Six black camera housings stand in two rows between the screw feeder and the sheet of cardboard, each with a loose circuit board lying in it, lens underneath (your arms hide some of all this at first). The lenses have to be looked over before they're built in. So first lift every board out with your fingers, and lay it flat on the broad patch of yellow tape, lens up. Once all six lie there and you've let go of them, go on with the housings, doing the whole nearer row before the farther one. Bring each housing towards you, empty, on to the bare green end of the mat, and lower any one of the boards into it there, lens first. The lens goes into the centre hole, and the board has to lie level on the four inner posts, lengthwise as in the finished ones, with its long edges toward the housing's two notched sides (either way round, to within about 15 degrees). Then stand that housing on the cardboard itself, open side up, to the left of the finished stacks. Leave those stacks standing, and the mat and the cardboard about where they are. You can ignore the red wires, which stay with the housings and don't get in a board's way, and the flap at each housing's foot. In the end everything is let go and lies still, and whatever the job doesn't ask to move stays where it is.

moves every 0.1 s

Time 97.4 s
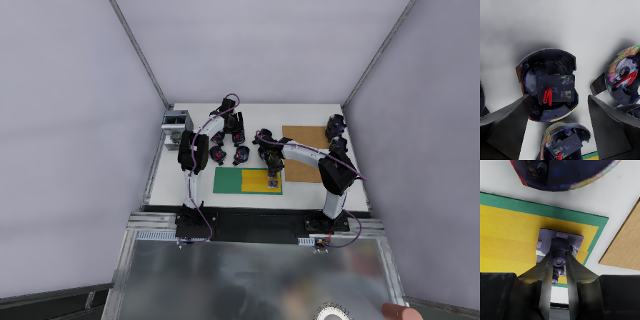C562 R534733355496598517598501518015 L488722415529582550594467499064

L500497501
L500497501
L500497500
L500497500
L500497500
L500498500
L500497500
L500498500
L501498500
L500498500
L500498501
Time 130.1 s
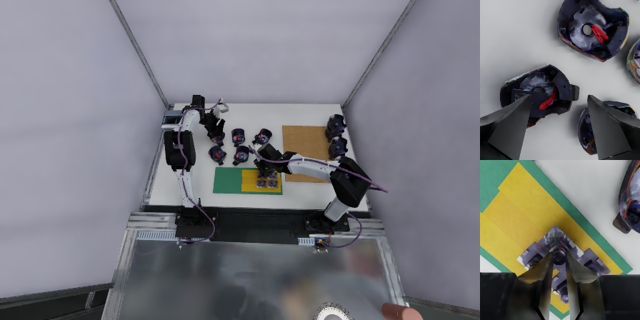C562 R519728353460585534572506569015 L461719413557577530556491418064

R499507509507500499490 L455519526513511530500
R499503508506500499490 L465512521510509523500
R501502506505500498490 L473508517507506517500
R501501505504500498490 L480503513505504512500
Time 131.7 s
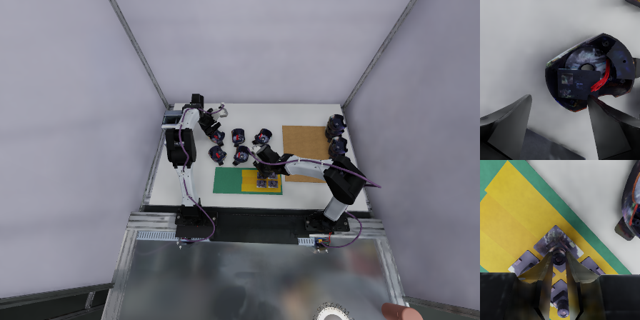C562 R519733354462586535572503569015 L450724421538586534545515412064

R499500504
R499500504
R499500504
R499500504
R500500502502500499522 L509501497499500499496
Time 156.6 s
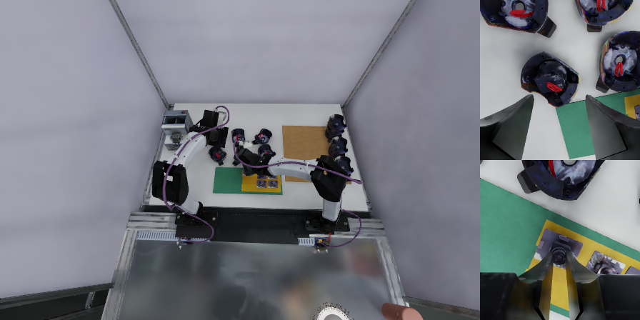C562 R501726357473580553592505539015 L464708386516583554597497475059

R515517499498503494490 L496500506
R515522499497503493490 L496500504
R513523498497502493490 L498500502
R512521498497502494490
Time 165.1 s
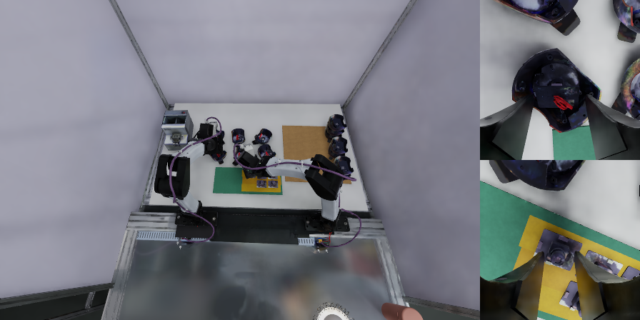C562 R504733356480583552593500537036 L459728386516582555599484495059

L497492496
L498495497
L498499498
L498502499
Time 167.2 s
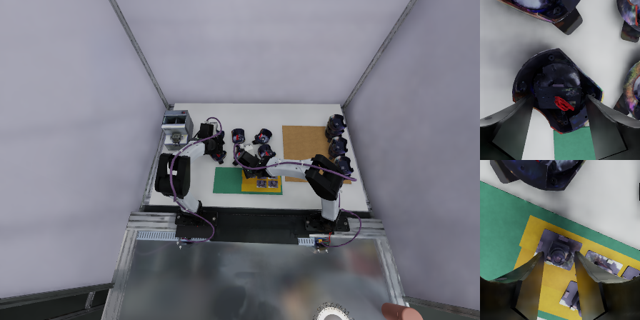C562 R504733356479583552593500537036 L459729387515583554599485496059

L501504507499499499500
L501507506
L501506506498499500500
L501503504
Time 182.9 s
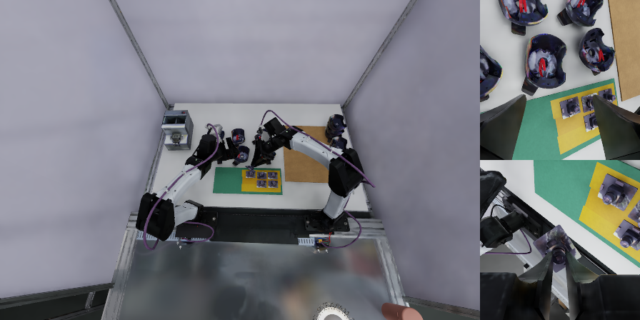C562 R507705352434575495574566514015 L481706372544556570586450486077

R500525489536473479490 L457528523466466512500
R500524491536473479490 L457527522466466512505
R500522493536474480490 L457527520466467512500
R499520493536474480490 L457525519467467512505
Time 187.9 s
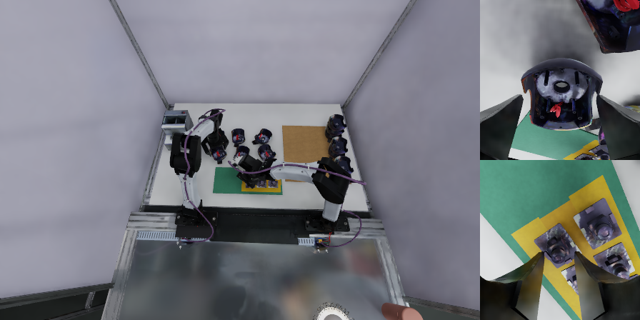C562 R503732342462589524555501583035 L459732389490598516586501551084

L502507500497502501500
L500511498496501501500
L500512497496501501500
L499508497497501501500
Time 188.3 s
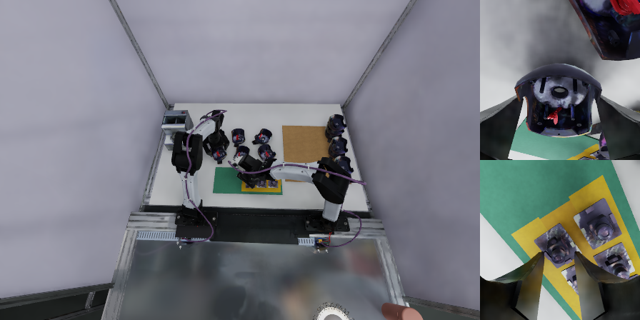C562 R503732342462589524555501583035 L459735389489599513587503550084

L500505499
L500503499
hold
hold
hold
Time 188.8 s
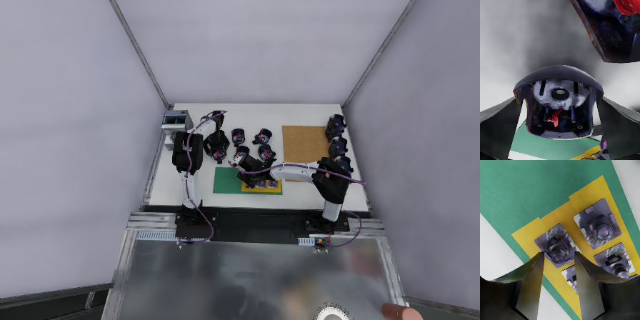C562 R503732342462589524555501583035 L459736388489599512587504549084

R500490500501500503500 L499501500499500500480
R501481500502500505500 L499501500499500500480
R501466500504500507500 L500501500499500500484
R501451500505501508500 L500501499499500500489
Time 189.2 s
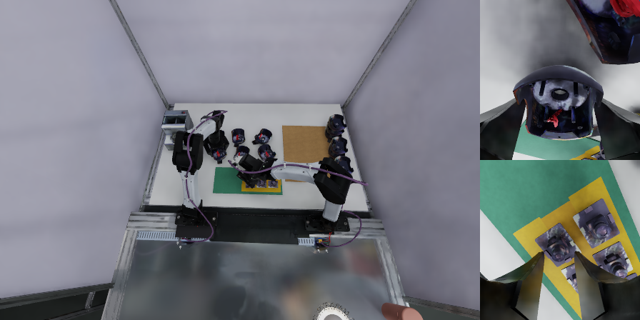C562 R503729342460588525555501583035 L459736389489599512587504549076

R509451502506509510500 L499493496498499500489
R516458504506518510500 L498486494497499500489
R527480505506528510500 L498470493497499500490
R539503502505536509500 L498456493
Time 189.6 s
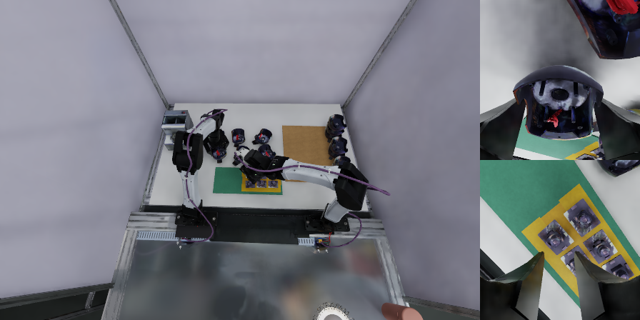C562 R506717343456582537567503574035 L459733389489599511587505549076

R541518500503536507500 L499445493
R534517501503533508500 L500437492500499500490
R521508504504525508500 L508447472502499499490
R514502504505520509500 L515459452503499499490
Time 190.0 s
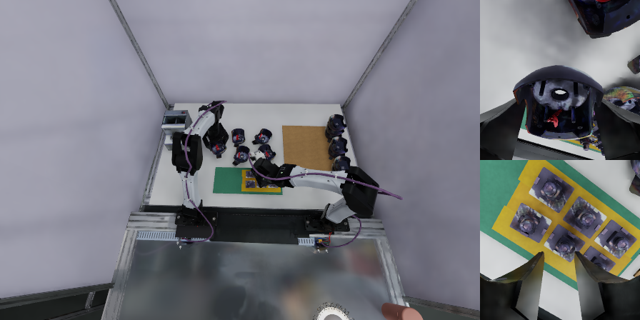C562 R517724342467581548585504552035 L461721388489599512587504548076

R508499503505513507500 L521476428
R506499502504509505500 L524489417
R504499501503505504500 L522499421500496500490
R504499501503504503500 L520503428501494500490
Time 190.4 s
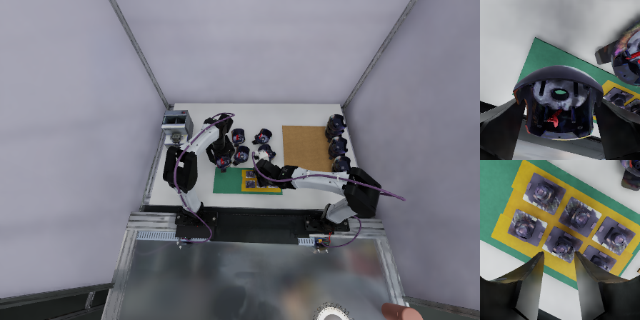C562 R518724343468579552589506545035 L470717364490599510590505544076

R504500500503502502500 L515512447504494499490
R504499500503502501500 L511519462507493498490
R504499500503501501500 L505527481508493497490
R503499500 L501531494508493497490
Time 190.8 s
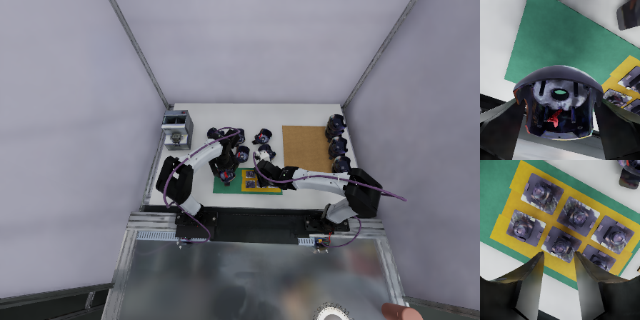C562 R518724343468578554590506544035 L473723350490599511589504545076

L499527501507494497490
L499521503507495497490
L498513503506496498490
L497509501505497499490
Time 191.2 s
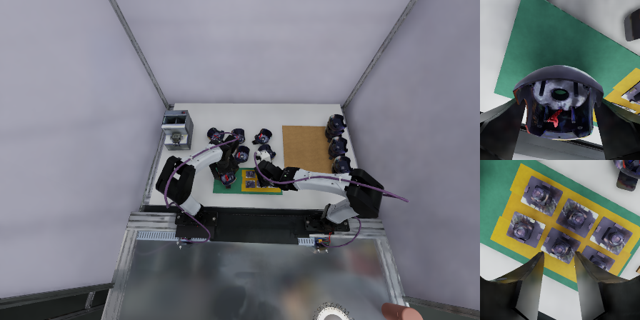C562 R518723343467577555590507544035 L474730350492599514589500546076

L497505500504497500490
R501502499 L496503499503497500490
R501502499 L495501498502497500490
L495501497502497500490
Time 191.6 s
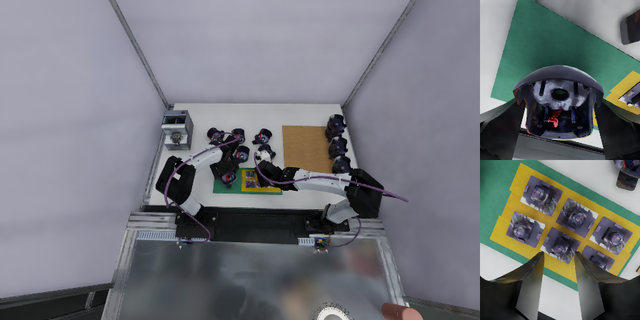C562 R519723343468577555590507544035 L474731351493598516589499546076

L495505497500497502490
L495508496499497502490
L495509497498497503490
L496511498496497504490
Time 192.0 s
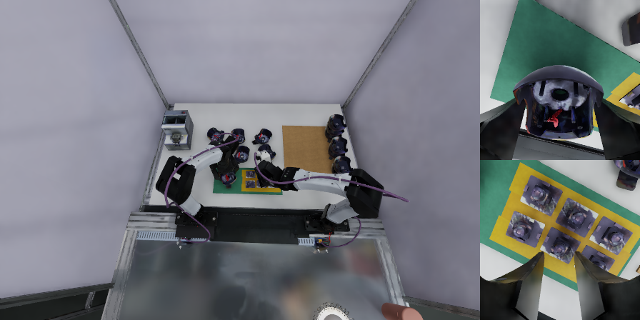C562 R519723343468577555590507544035 L474732351492599515588500547076

L495512497496498504490
L496510498497498503490
L497504500
L498502501
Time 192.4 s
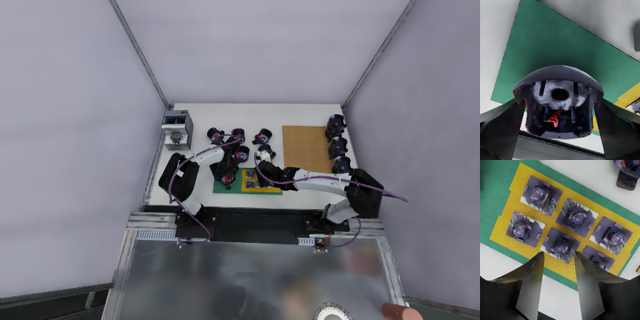C562 R519723343468577555590507544035 L473734350490599512588503547076

L498502500
L498502500
L498502500
L497502500
L498502500
L498501499
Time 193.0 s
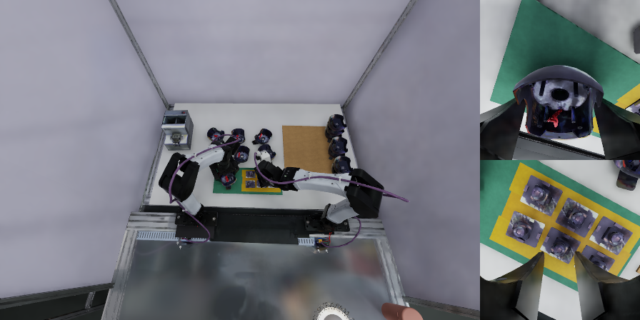C562 R519723343468577555590507544035 L473734350489599512588503548076

L498501499
hold
hold
hold
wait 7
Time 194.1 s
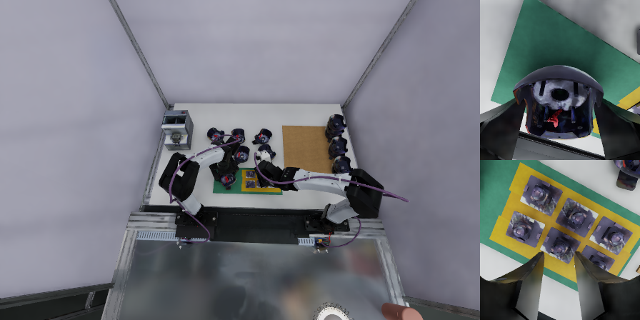C562 R519723343468577555590507544035 L473735350489599512587504548076

R499506500499500498500 L501499500500500500514
R498512500497500497500 L501500500500500500512
R497519500496500495500 L500499500500500500511
R497524500496500493500
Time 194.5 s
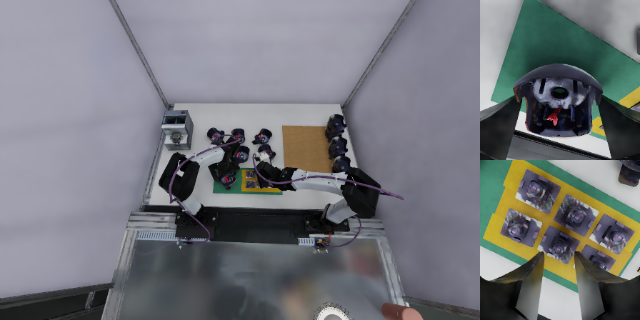C562 R519727342471579553590504544035 L473735350489599512587504548087

R496520501496500494500
R494513502497500496500
R492505504
R491500505
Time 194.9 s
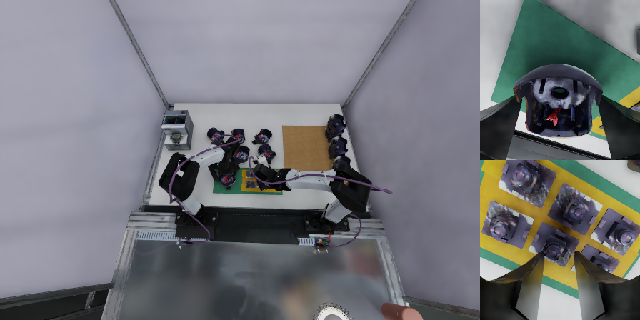C562 R520734342476583550590499544035 L473735350489599512587504548087

R491497505
R491495505
R491495505
R491495505
R491495504
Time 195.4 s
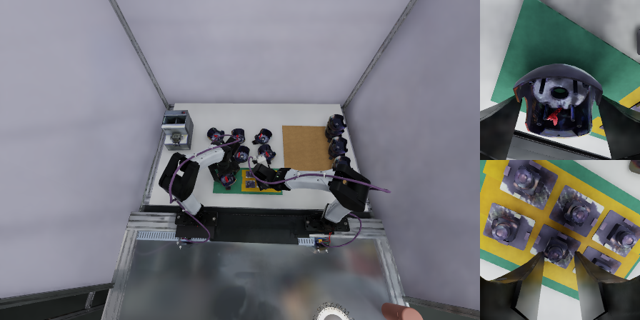C562 R519734342476583550590499544035 L473735350489599512587504548087

R493496503
R496498502
hold
hold
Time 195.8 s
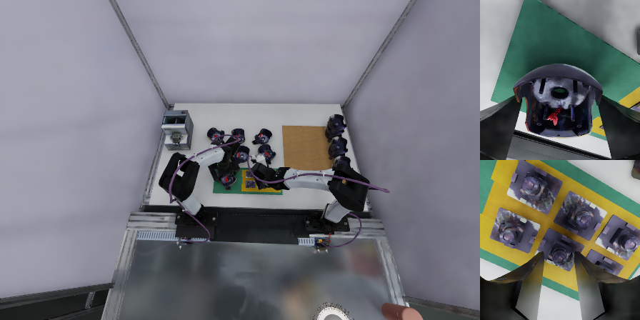C562 R518733343475583550590500544035 L473735350489599512587504548087

hold
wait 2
R500500500500500500470 L500492500503500498500
R500500500500500500470 L500484500506500496500
R501500500500500499479 L500471498510500494500
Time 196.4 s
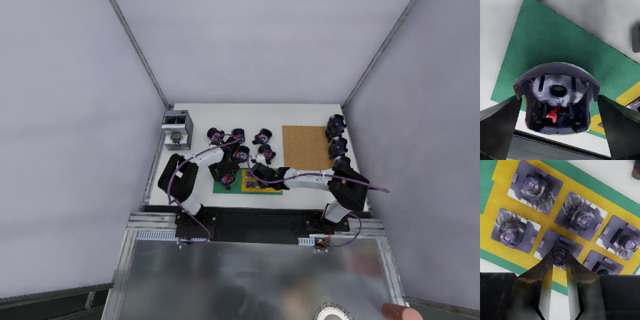C562 R518733343475583551590500544015 L473732351491598515588501548087

R501500500500500499492 L498461495512500492500
R501500500500500499492 L500453495509500492500
R501500500500500499492 L502450495505500493500
R503493499499500498490 L514457500506502483500
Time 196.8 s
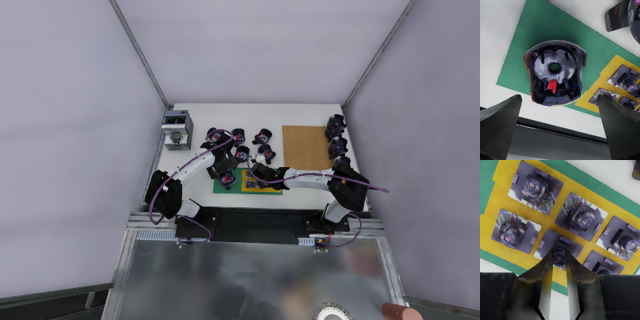C562 R518733343475583551590500544015 L473719350499596527587488548087

R506486497499500497490 L528459507511504471500
R506470496498500497490 L535463506516505462500
R507457494497500498490 L539464508519506457500
R506450496491505505490 L541467507519508456495
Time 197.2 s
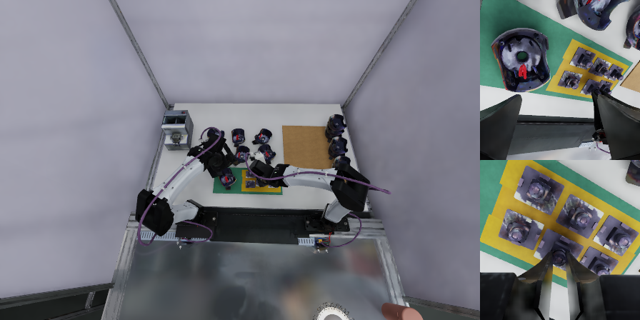C562 R516726343476584549590500544015 L479708351526587541579456543087

R506448498485510513490 L544465511520508454495
R510459500477516518490 L544463512521508454494
R514471503471520521490 L543459512522508454500
R513478501467521523490 L540457511522508457500
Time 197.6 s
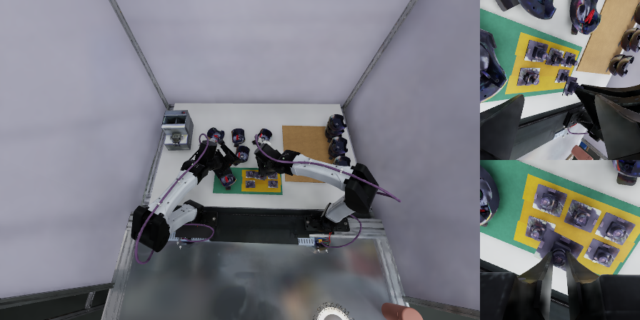C562 R517714347468586539594523527015 L487704353556565552557425532081

R509478498466521525490 L536455511522507459500
R505474497467521526490 L532455509521507463500
R503472498468521527490 L529455508521506465500
R502471499468521528490 L525454506520506468500
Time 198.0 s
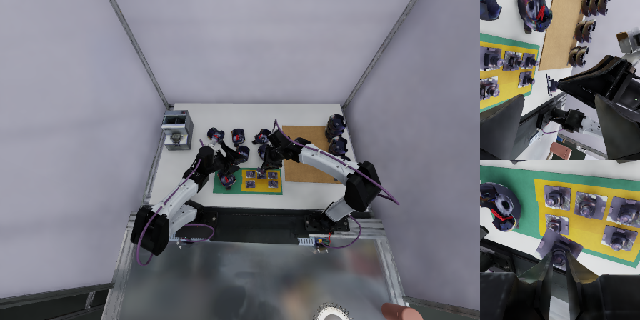C562 R520709352456587524588547494015 L494699355572538559532407521081

R502471500467521528490 L523456504520506470500
R501470501467521529490 L523460502519506472495
R500469502467521529490 L523462500518506473495
R499470503467521529490 L528467500516505477500
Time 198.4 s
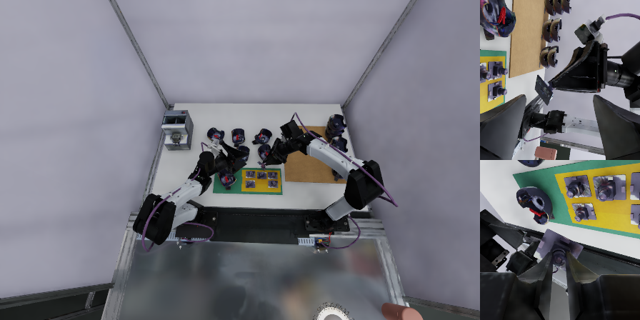C562 R522702356440579513569560459015 L500696358578517560512401512077

R500471504467521530490 L532470502513504482500
R500474505468521529490 L532473502512503487500
R501477505468520529490 L528476502510502491500
R502482502471517525490 L520474504509500492500
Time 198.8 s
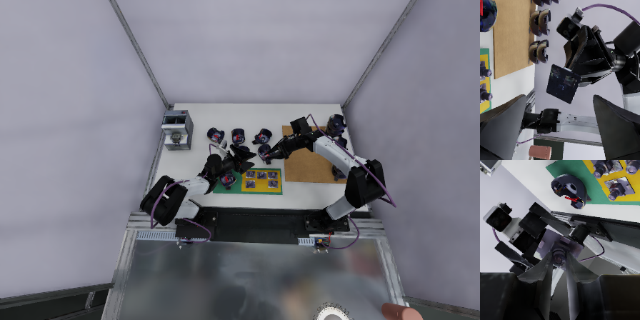C562 R523696360425566510541557429015 L508696357581510558506401510076

R502482501475515523490 L515472505509500493500
R502484499481511518490 L510474505509501493500
R502486496485508515490 L507477504508501494500
R502487494490505511490 L506480502507501495500
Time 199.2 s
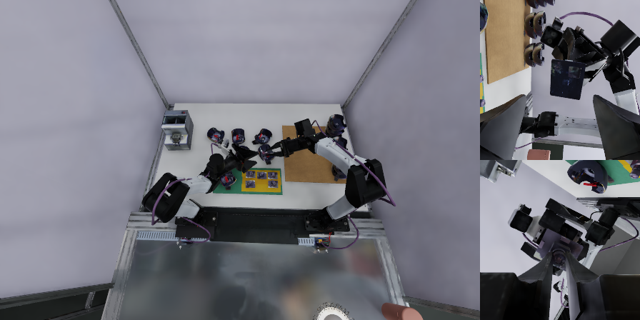C562 R523694363418557509523547415015 L510695358581508559504400508076

R502489493493503509490 L505479501507502495500
R503490491496501507490 L505479501507502495500
R503491491498500506490 L505479500507502495500
R504493490499499505490 L505480500507502495500
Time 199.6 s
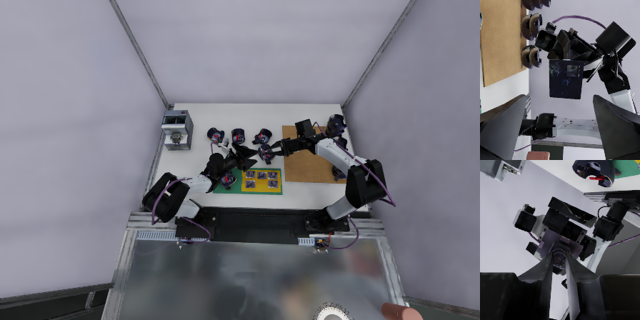C562 R523693363417555510519545413015 L511692359580505559502400505076

R504493490499498504490 L504486499505502496500
R503494491499498503490 L502493499503501498500
R502496494
R501500496 L501501499
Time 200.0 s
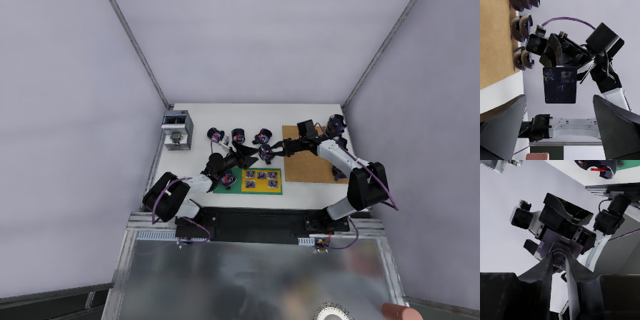C562 R524691361415552509518545413015 L511689359581500559499400501076

R501503497 L501502499
R501503498 L500503499
R501503499 L500503499
R500503499 L500502499
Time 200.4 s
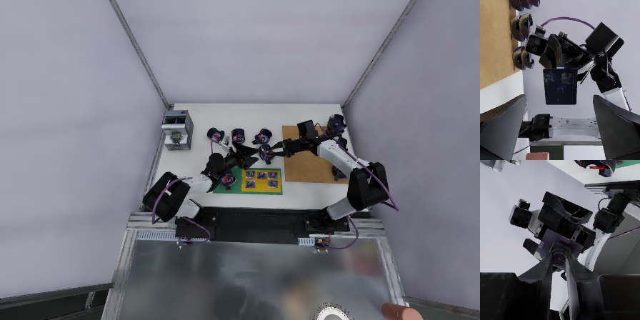C562 R524691361415551508519545412015 L512689359581500559499400501076

R500503500 L500502499
R500502500 L500502499
L500502499
L500502499
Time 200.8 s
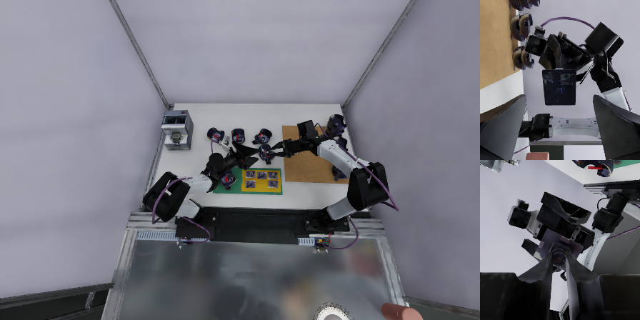C562 R524691360415552508519544412015 L512689359581500559499400501076

hold
L500502500
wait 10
L507500501500502500500
L514500503500503501500
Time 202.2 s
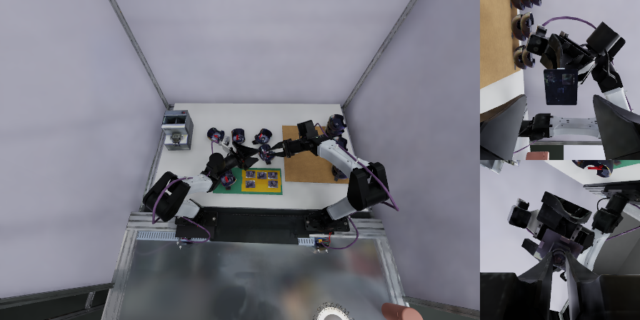C562 R524691360415552508519544412015 L512690359581501558500400502076

L519498504500504500500
L520494505501504500500
L515493504501503499500
L510493503
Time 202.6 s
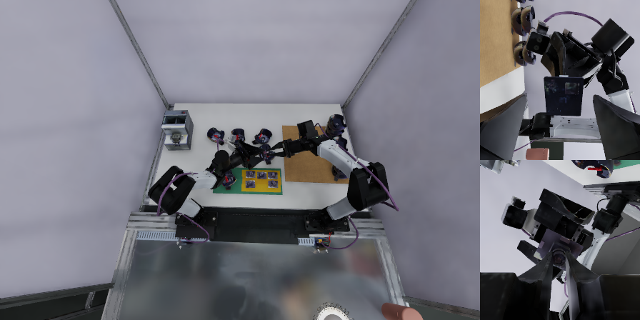C562 R524691361415552508519544412015 L518691360584503555501400503076

L506495502
L503496502
L502496502
L501495503
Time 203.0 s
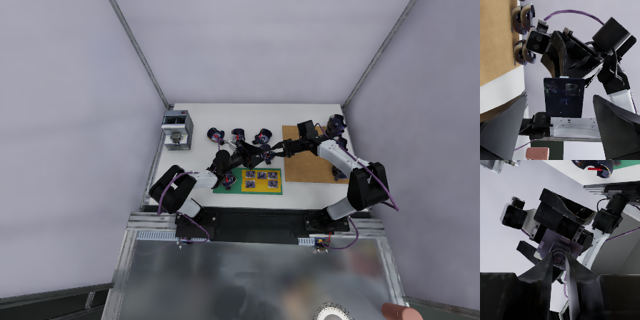C562 R524691361415552508519544412015 L519691360584503554501400503076

L501495503
L501494503
L501495502
L500497502
hold
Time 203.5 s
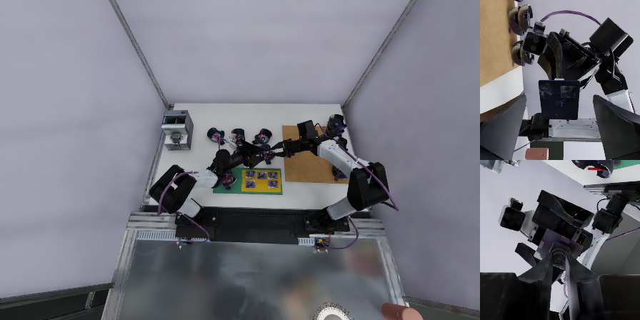C562 R524691361415552508519544412015 L519690360584502554500400503076

hold
hold
L500500501500500500460
L500500501500500500460
L500499501500500500462
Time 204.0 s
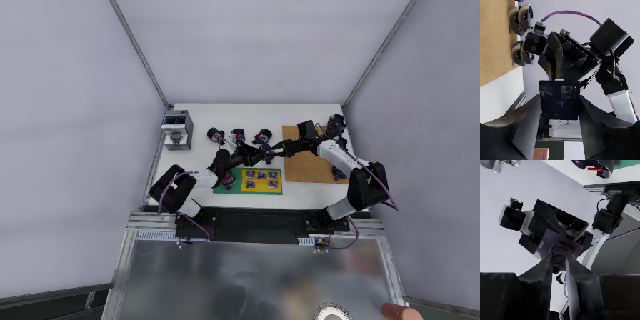C562 R524691361415552508519544412015 L519690360584502554501400503040

L499499500500500500488
L500499500500500500488
L500499500500500500489
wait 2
R500500501500500500518
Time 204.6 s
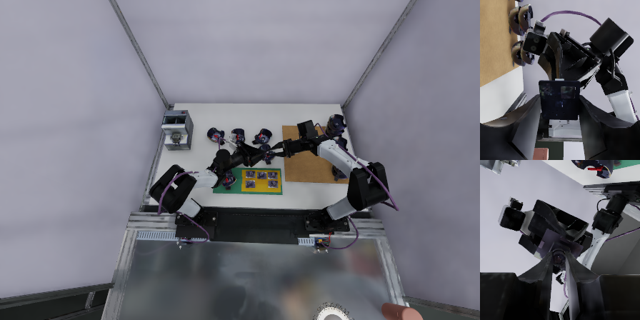C562 R524691361415552508519544412015 L519690360584502554501400503040

R500500501500500500518
R500500500500500500516
hold
hold
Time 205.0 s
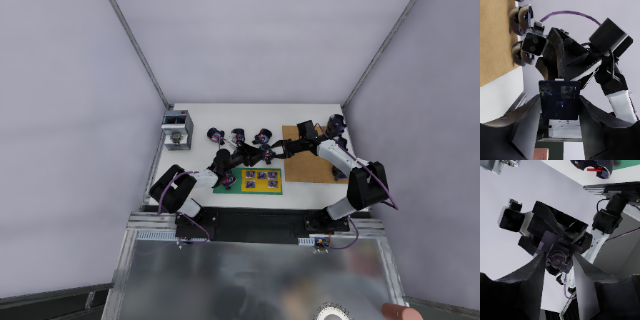C562 R524692361415552508519544412032 L519690360584502554501400503040

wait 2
R510499500 L491504498499500502490
R519501500500500499500 L484508496498500504490
R521502500507495493505 L478514494496498510490
R519502498514490488505 L474522493494496515490
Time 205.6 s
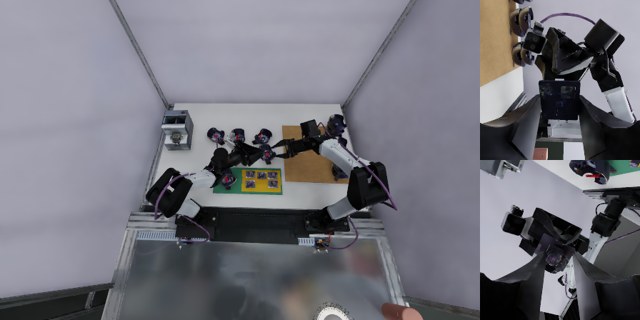C562 R528692362417555509520546414034 L516688361583504555502400503040

R509501495523483482511 L472532489492495522490
R504505494529480478508 L471541489490495526490
R502511492530479474512 L468548491489493530490
R499513490531477472507 L466549493488492532490
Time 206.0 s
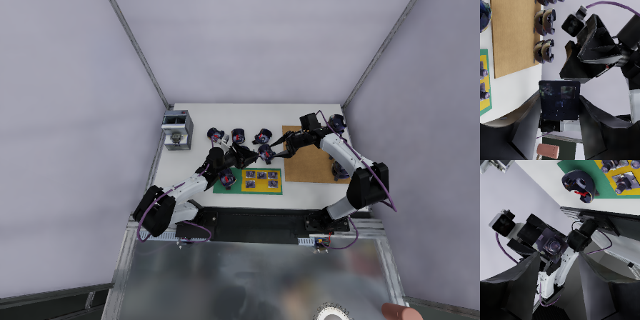C562 R529690362425565513542562434047 L509692357579521557520402508040

R500512491532477471511 L463546494489491534490
R501511494533478471507 L460541495490490535490
R503510497534479471512 L454541493490489538490
R504508498535479471507 L448544491489488542490
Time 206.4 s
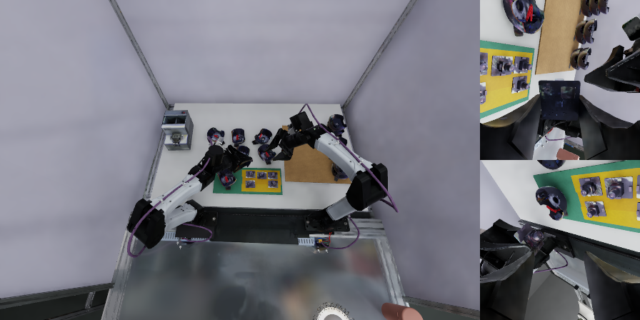C562 R526693359439577519569564466060 L500698355565545560544412518040

R504502499536479472511 L443546490488487546490
R504497500537479473507 L439546488487487548490
R505492501538479474512 L438545486487487549490
R504489503540479474508 L438544485487488549490
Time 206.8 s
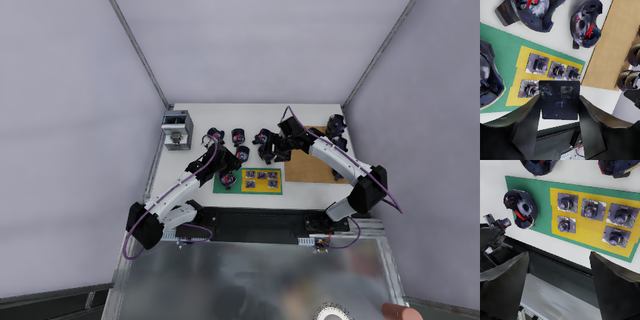C562 R525696357452583530587549502072 L487705353536570561570436532040

R503488505540480475511 L444544486487490546490
R502489507539480476507 L450541488488491541490
R503492507534483479508 L462538491488494534490
R505496506530486481505 L471535494488496528490
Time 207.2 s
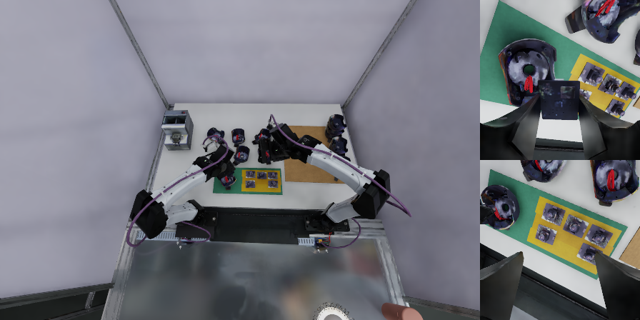C562 R523694355459579546590526535083 L477716350507585552584467543040

R506498505523490485505 L480534497488498523490
R506497505519493489500 L485534498488499520490
R505495505514496493500 L488530498489500517490
R505495505511498496500 L489525497491500515490
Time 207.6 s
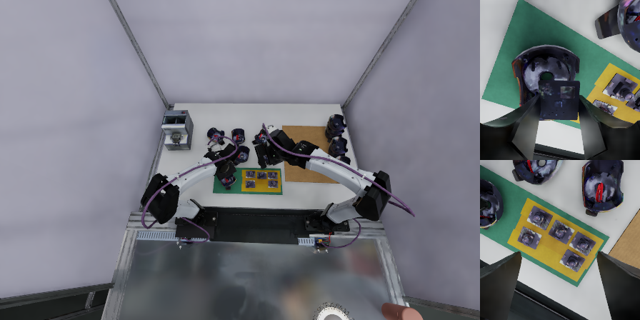C562 R523695355463577553588511546087 L476725350494591541587485547040

R504494504509499498500 L490517497494500512490
R503495503507499499500 L490512497496500510490
R503495502506500500500 L490507497497500509490
R503495502505500500500 L490506497498500508490
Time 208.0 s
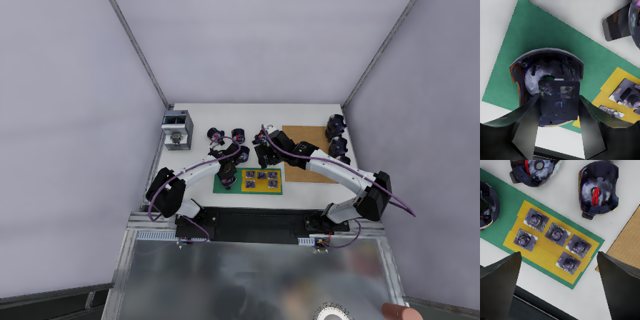C562 R523695356464575555588508547087 L476728351491592538587489548040

R502495501504501500500 L490505497498500508490
R501496501503501500500 L489505496498500508490
L489505496498500508490
L489505495498500508490
